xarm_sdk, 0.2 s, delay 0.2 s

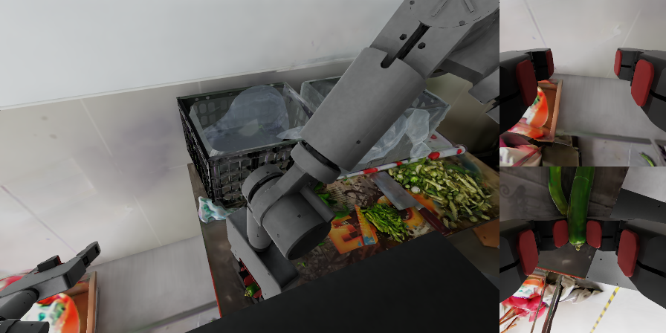R 326 -112 11, 0 0 -100, -97 -26 0, 12. L 704 437 -129, 74 4 -68, 4 -100 -2, 106. Base. Head -20 46. Camera 133 -20 710, 66 -25 -71, -34 -94 0
right.set_servo_cartesian([326.4, -112.0, 11.0, 180.0, 0.2, -75.1])
right.set_gripper_position(94)
left.set_servo_cartesian([704.3, 437.4, -128.7, -178.1, -47.5, 0.7])
left.set_gripper_position(850)
base.move(0.0, 0.0, 0.0)
head.move(-20.1, 45.6)

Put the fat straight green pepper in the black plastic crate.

right.set_servo_cartesian([323.7, -112.4, 15.9, 179.7, 0.3, -75.1])
right.set_gripper_position(0)
left.set_servo_cartesian([704.3, 437.6, -128.7, -178.0, -47.4, 0.5])
